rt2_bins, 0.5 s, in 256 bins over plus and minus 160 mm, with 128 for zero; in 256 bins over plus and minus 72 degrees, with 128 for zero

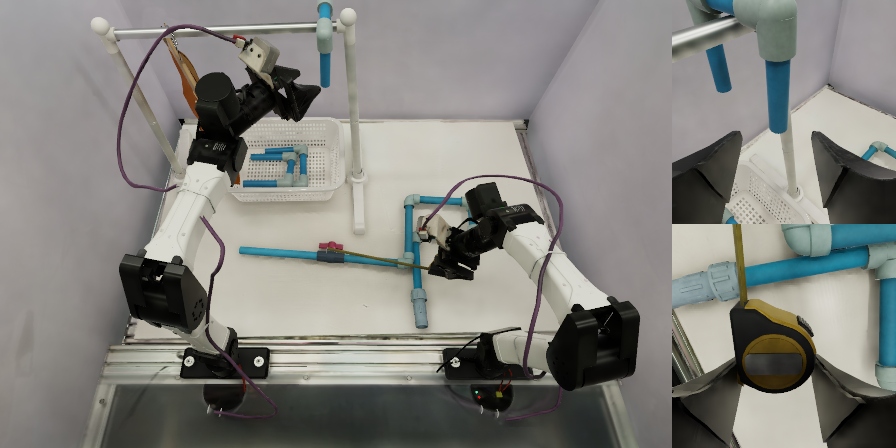R 208 -220 116, 8 44 -90, 98 -21 -2, 54. L 455 113 444, 69 -71 14, -72 -69 0, 57. Camera -164 49 967, 49 0 -87, 0 -100 0

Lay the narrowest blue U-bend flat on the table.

0 128 128 128 128 128 128 166 153 105 132 128 129 128 108
